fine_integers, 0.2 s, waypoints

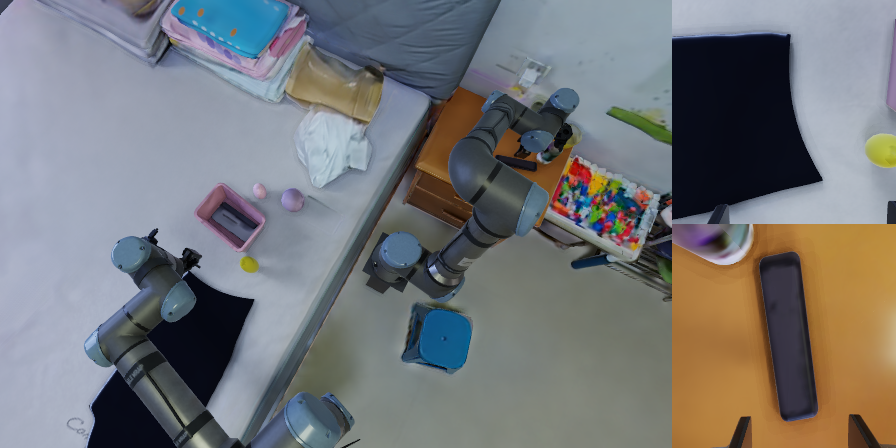R -209 -906 104, 0 0 -100, -16 99 0, 58. L 486 51 313, -4 1 -100, -12 -99 0, 87. Camera 46 -6 1445, 13 -24 -96, -88 -48 0
-20862,-90557,10402,-2560,31276,-48,5766,48584,5081,31273,-31311,1807,641,8731

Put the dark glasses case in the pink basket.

-20958,-90567,6780,-3910,31136,-53,5766,48637,5073,31329,-31273,1712,762,8760
